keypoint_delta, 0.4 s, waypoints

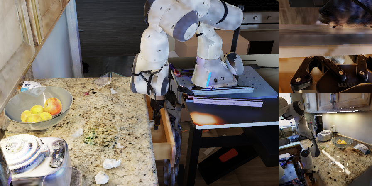R 84 944 1245, -5 100 -7, 6 -7 -100, 73. Camera 796, 0 51 86, 100 0 0

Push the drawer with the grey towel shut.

R496433500509501506510501497
